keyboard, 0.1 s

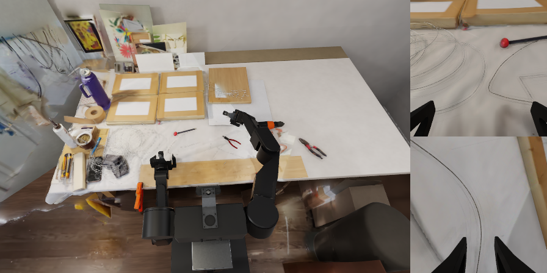R 182 1164 923, -20 76 62, 35 -53 77, 29. L -260 1142 614, -8 38 92, 100 3 8, 99. Camera 1208, -1 83 55, 100 1 0

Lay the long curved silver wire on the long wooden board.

R> a2 r14 s11 L> x1
